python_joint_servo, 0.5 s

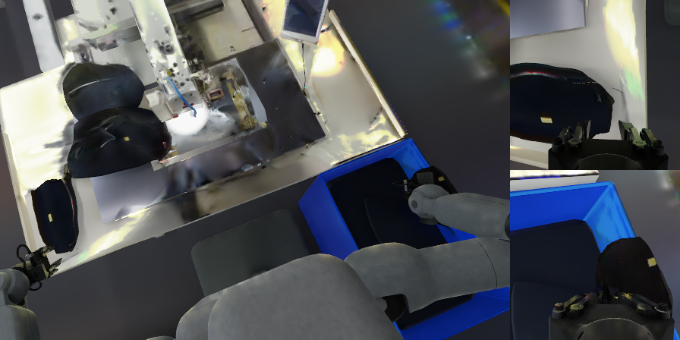R joints -30 -19 -70 111 102 -7 30, 118 -651 30, 11 -41 -91, -30 -88 36, 9. L joints 81 -22 -38 -81 26 -13 51, 383 607 39, 34 -1 -94, -94 3 -34, 45. Camera 141 -29 1187, 23 -9 -97, -37 -93 0
right.servo_j([-0.522, -0.337, -1.219, 1.935, 1.785, -0.124, 0.516])
right.gripper.move(0.009)
left.servo_j([1.419, -0.377, -0.657, -1.415, 0.456, -0.223, 0.883])
left.gripper.move(0.045)

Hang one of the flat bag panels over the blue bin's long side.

right.servo_j([-0.549, -0.322, -1.319, 1.822, 1.731, 0.036, 0.244])
right.gripper.move(0.000)
